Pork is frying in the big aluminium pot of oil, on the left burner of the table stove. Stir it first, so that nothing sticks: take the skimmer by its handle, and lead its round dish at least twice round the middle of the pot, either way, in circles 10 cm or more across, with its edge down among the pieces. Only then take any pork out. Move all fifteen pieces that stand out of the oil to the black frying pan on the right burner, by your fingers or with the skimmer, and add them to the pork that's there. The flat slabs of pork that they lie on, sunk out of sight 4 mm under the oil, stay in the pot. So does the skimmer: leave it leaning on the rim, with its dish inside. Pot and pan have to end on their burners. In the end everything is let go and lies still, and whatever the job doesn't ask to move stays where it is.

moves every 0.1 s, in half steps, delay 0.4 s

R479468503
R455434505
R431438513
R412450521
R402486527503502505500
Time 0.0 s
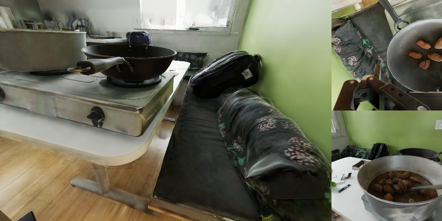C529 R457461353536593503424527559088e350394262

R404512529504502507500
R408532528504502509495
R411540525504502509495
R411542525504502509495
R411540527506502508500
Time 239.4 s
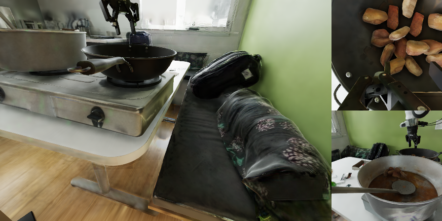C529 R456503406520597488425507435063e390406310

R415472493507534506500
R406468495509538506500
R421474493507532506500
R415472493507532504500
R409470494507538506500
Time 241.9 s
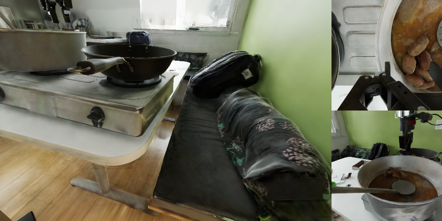C529 R389501416505600495407507535063e371398304

R479536501503518505500
R482532499503512505500
R484530500503510505500
R484530498503508505500
R484528498503508503500
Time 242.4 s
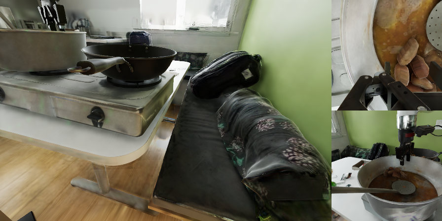C529 R384512416503600497413504550063e372400307

R486528497503508503500
R486526497501506502500
R488526497501506502500
R488520499502506500500
R490514499502506500500
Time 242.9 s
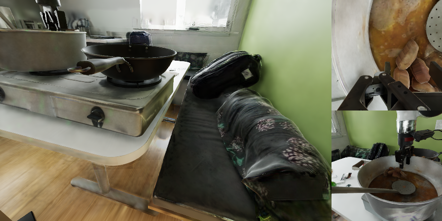C529 R383516417502600497414503551063e372400308

R490510498502506500500
R492506498
R494506499
R494506499
R495506497
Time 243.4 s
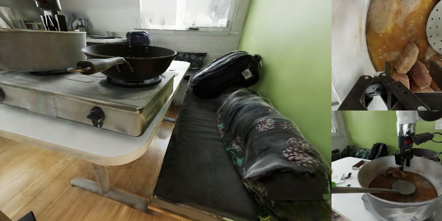C529 R382518417501600497414502552063e373401309

R495504497
R497502497
hold
hold
R499496498
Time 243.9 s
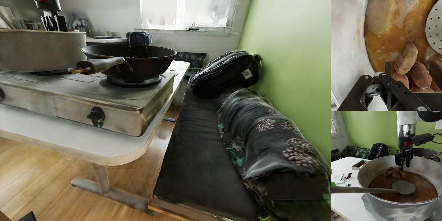C529 R382519417501600498416502554063e373401309

R500496498
R500496498
R500496498
R500496498
hold
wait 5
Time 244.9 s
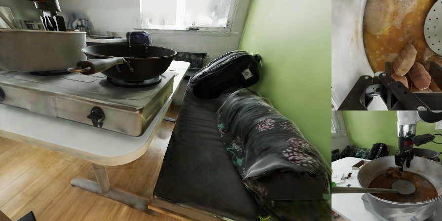C529 R381519417501600498416502554063e373401309

hold
R502512500
R501522502
R501540504
R500552506
R501552511
R503552511
R505546514
R505540512
R507536512
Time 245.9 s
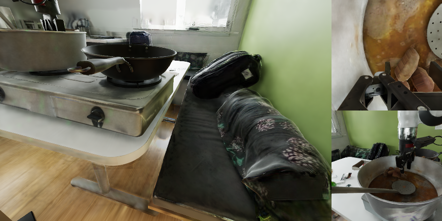C529 R381523415500600497416502554063e373401310

R507532512
R507530512
R509530513
R510522511500500498460
R510514511500500498460
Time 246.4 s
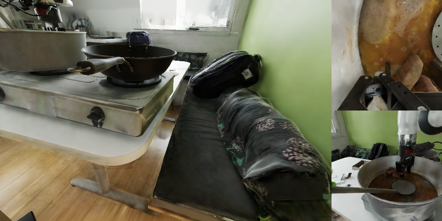C529 R380529415500600497416501554063e375403313

R508508510500500498460
R507508512502498499460
R507508512502498499461
R508508510500498498471
R508508508500498498480
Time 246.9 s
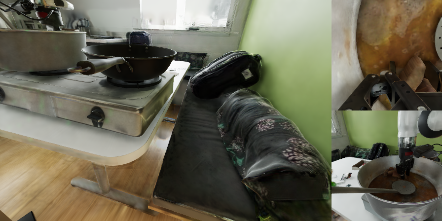C529 R380531415500600497416501554039e375403314

R508508508500498498481
R508508508500498498481
R506508508
R504508507
R504506507
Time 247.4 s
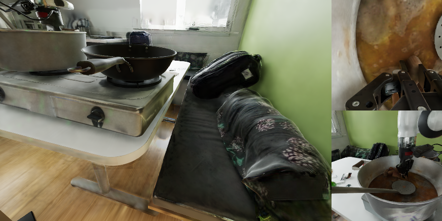C529 R381531416500600498416501554020e375403314

R504506507
R504506507
R504472507
R506438508
R516392500
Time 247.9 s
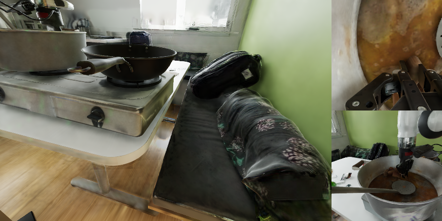C529 R381531416501600498415502553020e375403313

R524354487
R540334471498502501490
R553330460
R562346450497500505490
R564366444496500507490
R561398445496500507490
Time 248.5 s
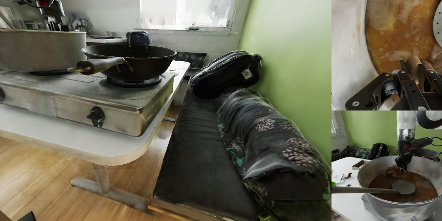C529 R386517418503600499416503554020e373401309

R556422448496498509490
R533450461496498509490
R533466461498498510490
R537474460498498510490
R547486454498498510490
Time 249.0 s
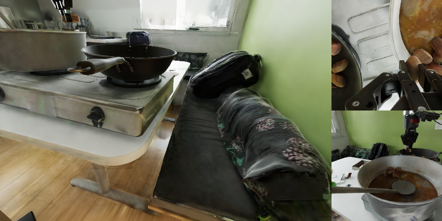C529 R403493411505600499417504556020e370396298

R556494450498498510490
R554508450498498510490
R550518449498498510490
R547528452498498510490
R548534458500498508490
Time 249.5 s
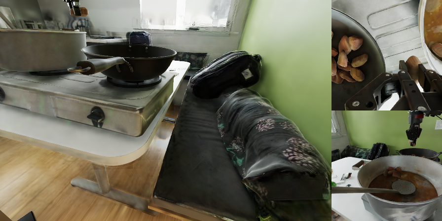C529 R416491405505600499418504557020e371395295

R550538465502498509490
R551540470504498507490
R553540470504498507490
R555540471504498507490
R555538471504498507490
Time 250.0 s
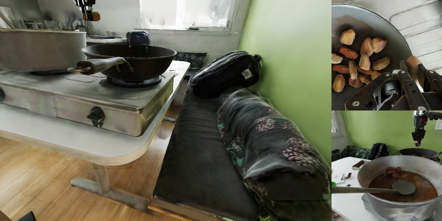C529 R430496396504600496418505557019e374396295

R556538473504498507490
R556538473505498505490
R556540473505498505490
R556540473503498505490
R558540473503498505490
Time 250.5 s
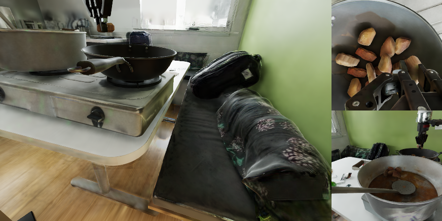C529 R444504389503600496418505558019e378397297

R558542475503498505490
R559544478503498505490
R549550486503498505490
R536550495505498505490
R524548502505498505490
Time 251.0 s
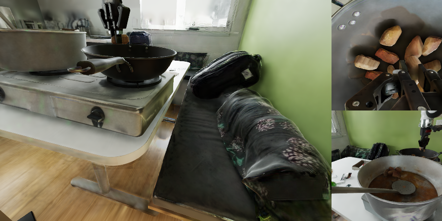C529 R458512382503600496419504558019e384399299

R512530509
R503524511
R501518513
R499516512
R498516510
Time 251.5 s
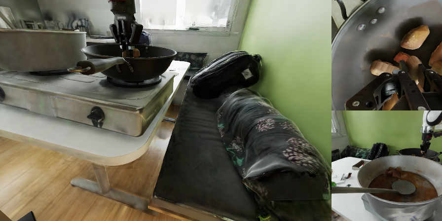C529 R466522377502600496419504558019e390402301

R498516510
R498516510
R496516507
R496514507
R496506507503498503519
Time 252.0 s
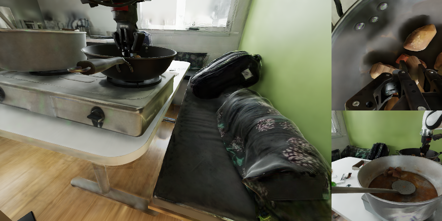C529 R466527378502600496419504558019e392403303

R495500505503498503519
R495496505503498503519
R495494505503498503511
R495494505
R495494505
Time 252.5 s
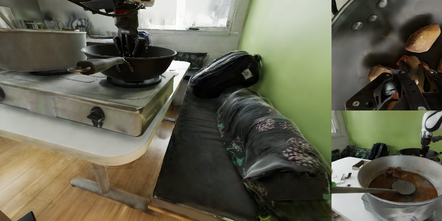C529 R467530378502600497419503558028e393404304

R495494505
R495494505
R495494505
R495494503
R496496501
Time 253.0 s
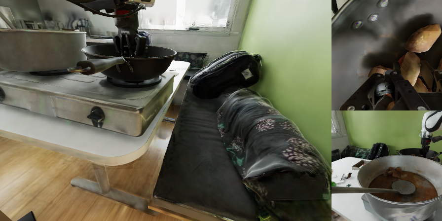C529 R467530378501600497418503558038e393404304

R496498499
hold
hold
hold
hold
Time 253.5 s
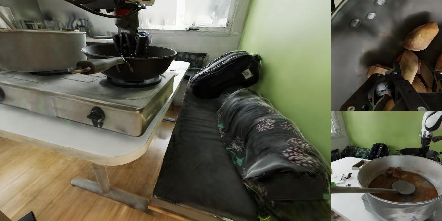C529 R466529379501600498418501558038e393404304

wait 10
R498464501
R498428501
R480388514500496500500
R465362526500490498500
R445374540500484498500
R431396546500482498500
R424430549500480500500
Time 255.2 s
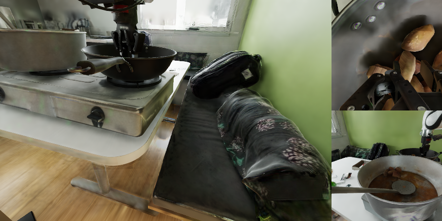C529 R465523379500600497418501557038e390402302

R425454551500480502500
R451478537500486502500
R453482538500488500506
R451480539500486500506
R463482532500490500500
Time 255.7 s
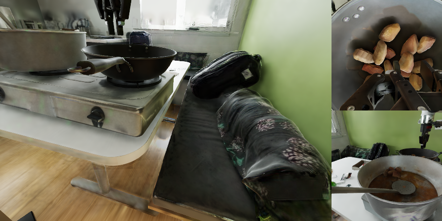C529 R451503386501600498412502548038e381397297

R453474538502488500500
R446470542502486500500
R460474535502490500500
R453472540500488500500
R446470544500488500500
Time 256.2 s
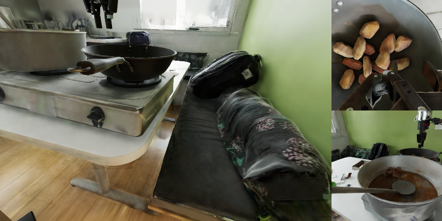C529 R441499391501600498409502541044e377397296

R460476537500490500500
R454472542500488500500
R448470545500488500500
R462476538500492500500
R454474542502490500505
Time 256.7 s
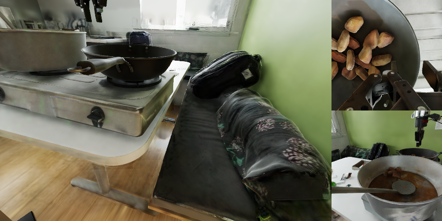C529 R431495397501600498406502533044e375396295

R447472546500488500505
R435474552500486500500
R428476558500486500500
R427486560500486500500
R429498561500486500500
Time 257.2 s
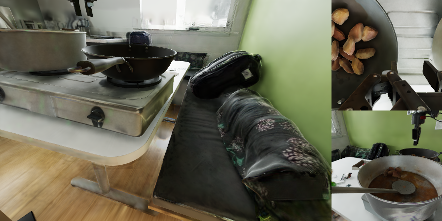C529 R421491403501600498403502525049e372396296

R433512561500488500500
R435526562500488500500
R441538563500488500500
R444548566500488498500
R450556568503488497506
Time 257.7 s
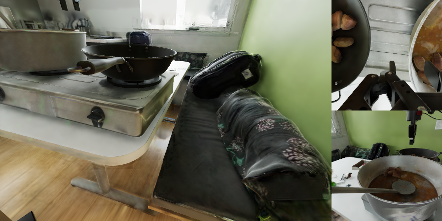C529 R404488410501600498401501513049e371396298

R455562571503488495506
R458568570503488495505
R458568570503488495500
R475550560505492495500
R477546558505492495500
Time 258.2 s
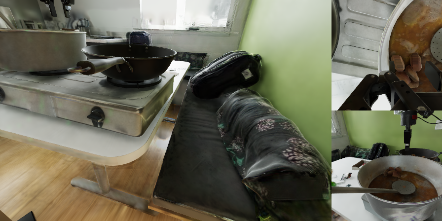C529 R390495416499600496400499503055e371398302

R482542555505494495500
R482540555505494495500
R487534550505496495500
R495534546505498495500
R500534541505500495500
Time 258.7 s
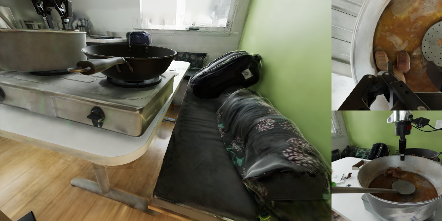C529 R382504421499600496400499495056e372400308

R502534540506502493500
R503532538506502493500
R503532538505502495500
R501530535505502495500
R504530534505502495500
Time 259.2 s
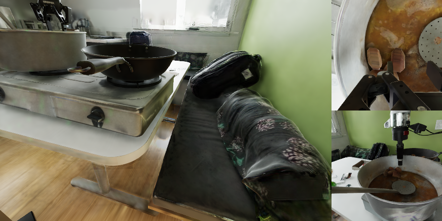C529 R379509423499600496400498492056e373402312

R504528534506502493500
R504522532506502493500
R504518532506504493500
R507514531505504495500
R507512531505504495500
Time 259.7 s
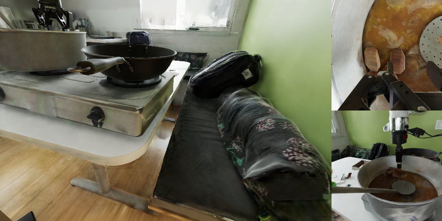C529 R378513424499600496400498491056e374403314

R509512531505502495500
R509512531505502495500
R506510526505502495500
R503508519
R503504511
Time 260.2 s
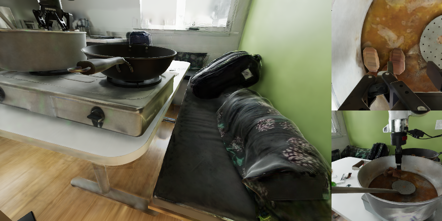C529 R378514425499600496400499491056e374404315

R505500505
R504498499
R503496497
R501498496
R499498496
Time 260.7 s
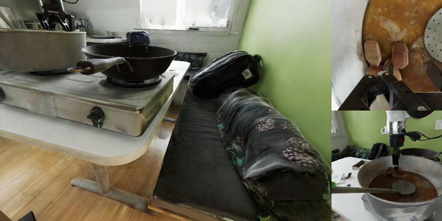C529 R378516429501600498400501492056e375405316

R499498496
R499498496
R501498496
R501498496
R501498496
R501498496
R501498496
R501498496
R501498496
R499500496
R499500496
R499502496
R499502496
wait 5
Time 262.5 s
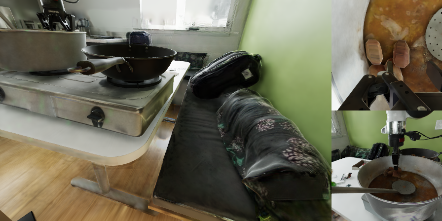C529 R379515428501600498400501492056e375405316

R498516500
R498532500
R498550501
R499560504
R498554508
R497552512
R499544514
R499540514
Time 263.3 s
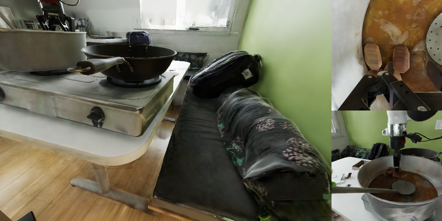C529 R378520427502600498400501492056e375405317

R499536514
R499532512
R497524512
R497524512
R497526514
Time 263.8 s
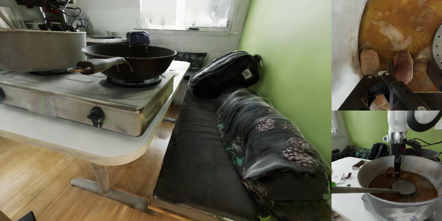C529 R379526426501600498400501491056e376407319

R499520514500504500460
R499514512500504500460
R499510514502502500460
R499508514502502500460
R499508514502502500468
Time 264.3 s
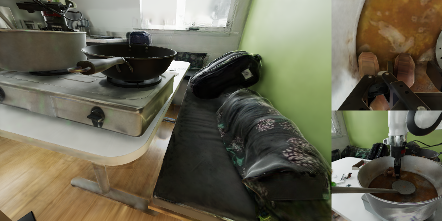C529 R378529426501600498400501491052e376408320

R499510512500502500476
R499510512500502500477
R499510512500502500478
R499508512500502500478
R499508512
